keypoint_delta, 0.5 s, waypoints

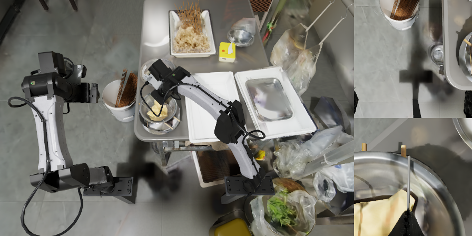R -83 809 537, -34 90 27, 64 0 77, 1. L -339 645 435, 2 88 47, 100 -2 0, 94. Camera 952, 0 88 47, 100 0 0

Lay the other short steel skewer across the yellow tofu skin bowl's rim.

R500500500490500487510500511 L500500500
